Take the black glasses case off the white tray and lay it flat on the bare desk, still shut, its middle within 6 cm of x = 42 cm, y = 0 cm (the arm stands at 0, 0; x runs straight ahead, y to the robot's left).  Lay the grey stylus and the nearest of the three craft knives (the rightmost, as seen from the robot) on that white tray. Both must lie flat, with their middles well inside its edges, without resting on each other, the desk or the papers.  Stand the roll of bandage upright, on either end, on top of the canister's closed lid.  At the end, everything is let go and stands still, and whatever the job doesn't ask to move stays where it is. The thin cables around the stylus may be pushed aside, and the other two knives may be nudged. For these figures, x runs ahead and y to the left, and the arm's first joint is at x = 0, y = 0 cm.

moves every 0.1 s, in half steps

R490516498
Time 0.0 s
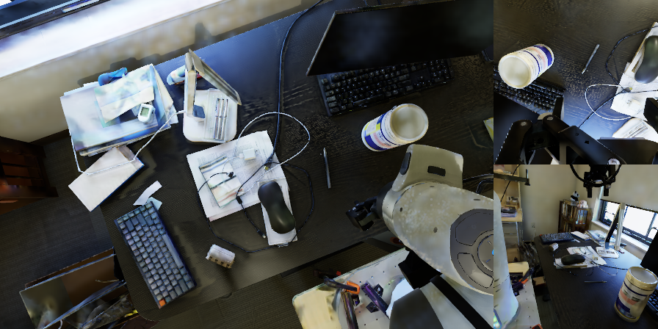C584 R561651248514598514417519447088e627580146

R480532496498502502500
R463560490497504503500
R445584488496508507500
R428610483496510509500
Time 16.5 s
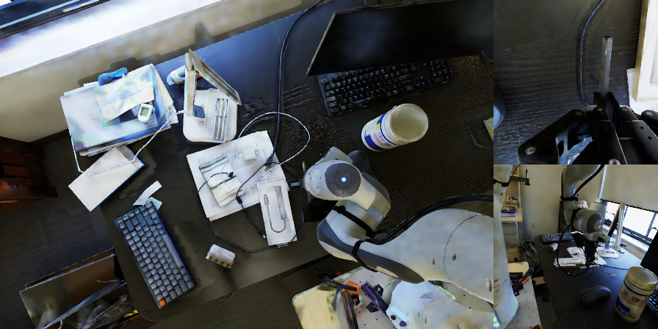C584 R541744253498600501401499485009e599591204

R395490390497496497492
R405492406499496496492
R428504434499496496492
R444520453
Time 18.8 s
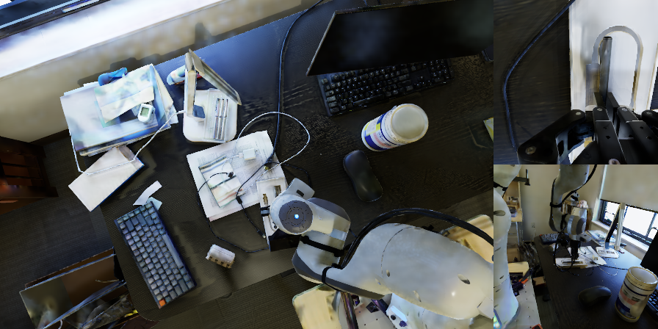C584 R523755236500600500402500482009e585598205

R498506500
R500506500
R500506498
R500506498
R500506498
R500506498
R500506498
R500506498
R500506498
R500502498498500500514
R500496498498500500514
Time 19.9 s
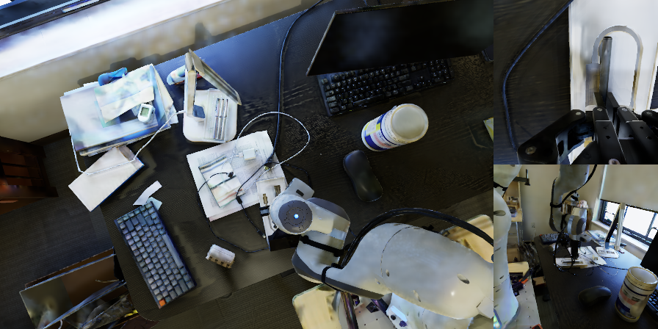C584 R523755236500600500402500482013e584598205

R500496498498500500514
R503498497498500500505
R505482495
R508468493
R505442495
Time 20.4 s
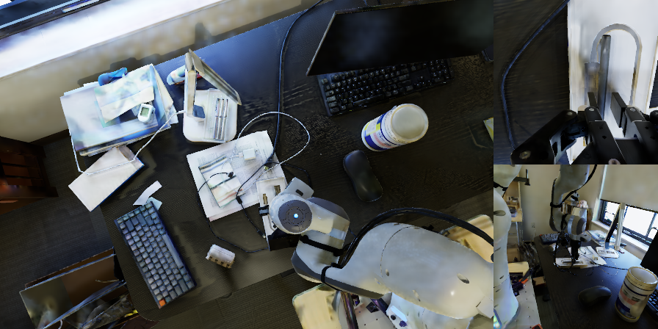C584 R522755236499600501402500482023e585598205

R501414496
R485398513502502498500
R474390527505502497500
R444408552513506497500
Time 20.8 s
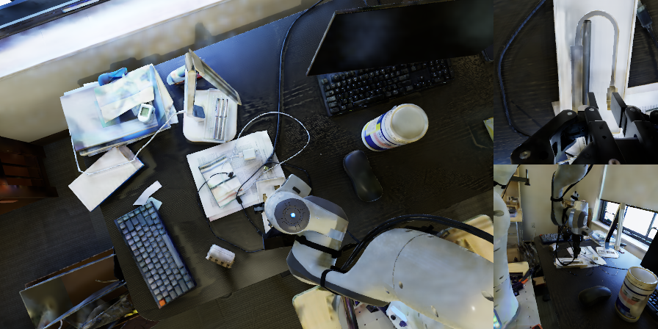C584 R517745240498600503401498483023e587595202

R418430570519510496500
R392450587526514495500
R375466598528516496500
R367478609529518496500
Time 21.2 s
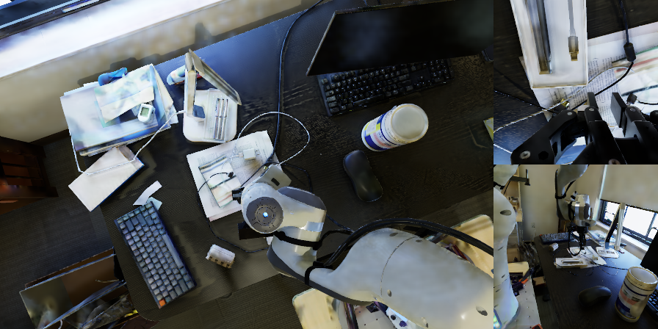C584 R501737253497599517401499489023e582598201

R365484619530518494500
R379488638530518494500
R392490655531518496500
R427496673531520496493
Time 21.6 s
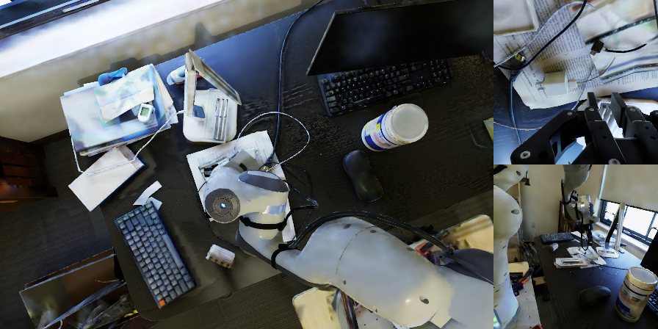C584 R483736272499595532400500497022e570610204

R455500683531520496493
R480504670529518496494
R492506654525516497500
R498512618519512498500
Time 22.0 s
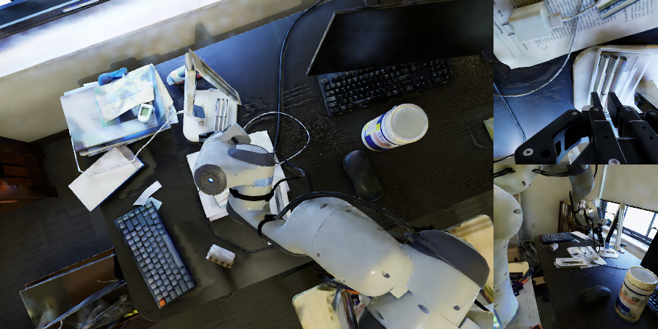C584 R480739296502589546400500505015e563623209

R497518589513510499500
R497522563507508497500
R496524546502506498500
R499518533
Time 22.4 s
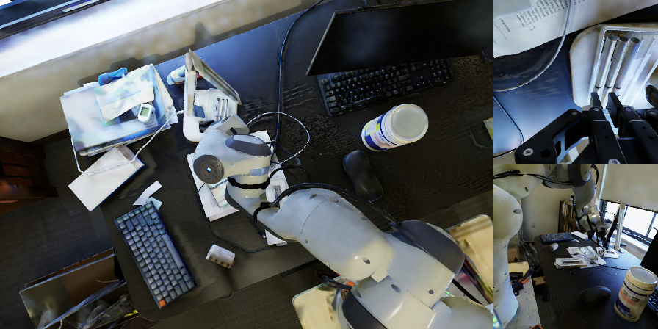C584 R479745305503587550400500506015e560631211

R501510523
R505504517
R505500513
R508498512
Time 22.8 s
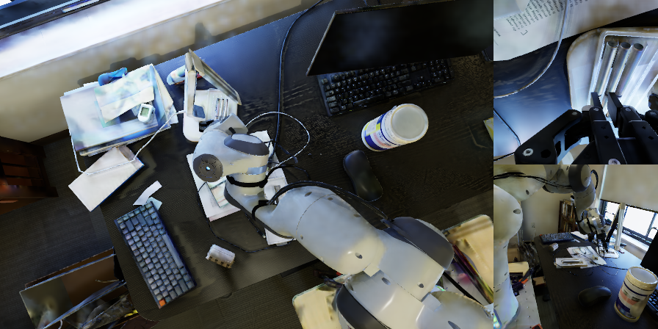C584 R479749306504586550400500507015e559636212

R508500512
R508494512
R508490512
R508484512
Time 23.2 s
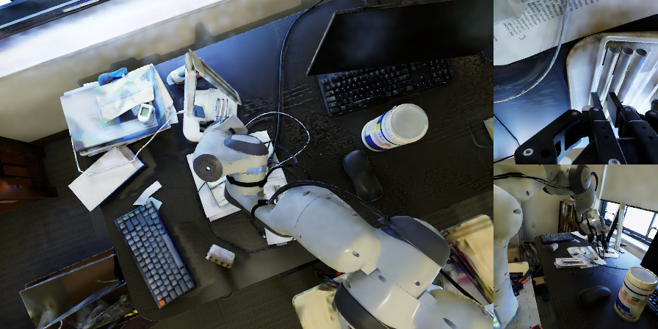C584 R479751306504586550400501507015e559637213

R508482510
R509484508
R508488502
R505492495
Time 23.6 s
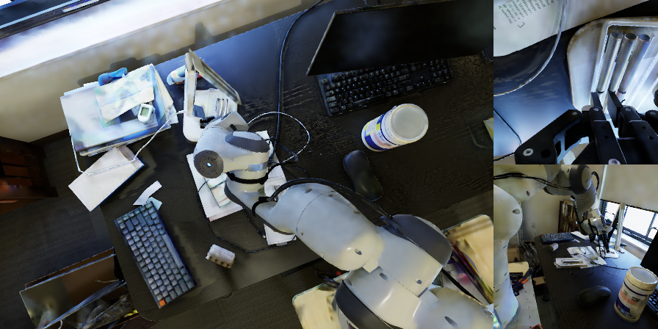C584 R480749309504586551400500508015e560637213

R504494491
R502496488
R502496490
R503498495
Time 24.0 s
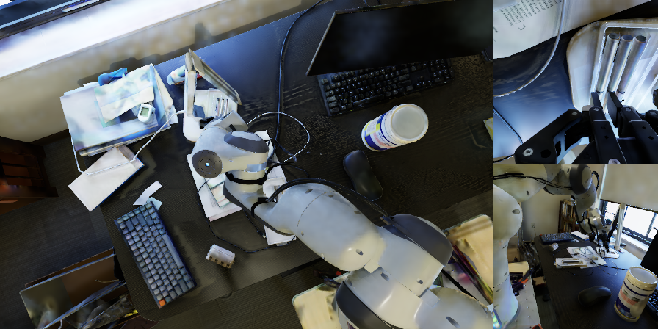C584 R479749308505587550400500509015e560637213

R505498497
R505500497
R505502497
R505502497
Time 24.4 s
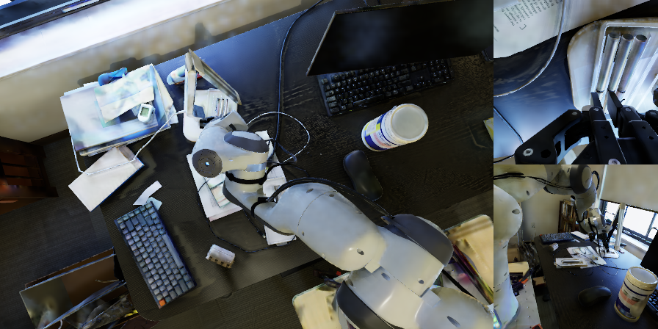C584 R480749308505587549400500509015e560636213

R503500497
hold
hold
hold
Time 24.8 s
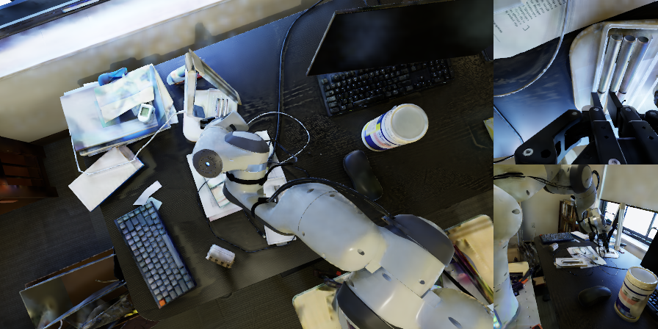C584 R480749307505587549400501509015e560636213

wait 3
R495504503
R492506507
R492510507
R492516507
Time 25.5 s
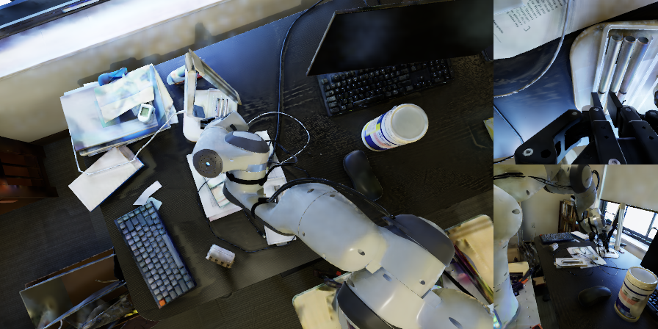C584 R480749307505587549400501509015e560636213

R492520507
R494526509
R492530509
R492532509
R490532510
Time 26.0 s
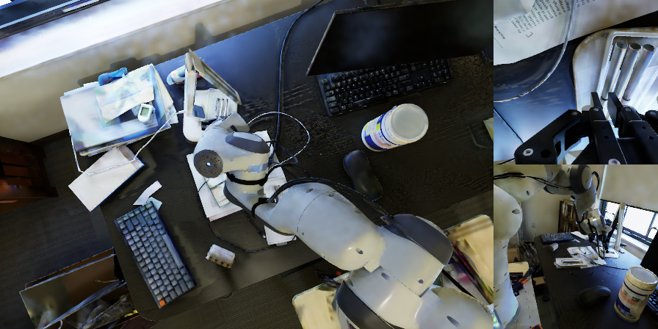C584 R481751307506587548400502509015e560637213

R487530512
R485526513
R487526514
R487526514
R487526514
R487526514
R487526514
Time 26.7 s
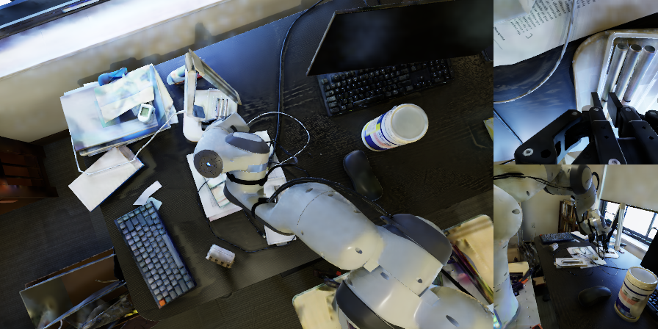C584 R481751307506587548400502509015e560637214

R487526512
R490526510
R494524507
R494514507
